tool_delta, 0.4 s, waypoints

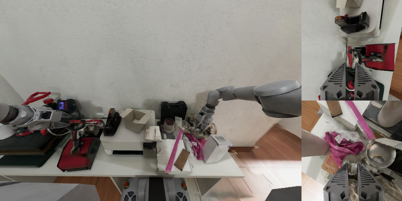R 396 631 511, -11 99 -6, -51 0 86, 37. L -497 390 390, -4 77 64, 4 64 -77, 36. Base. Camera 703, 0 54 84, 100 1 0

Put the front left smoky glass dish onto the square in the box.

R516500424501500500495 L500500500500500500501 B500500500
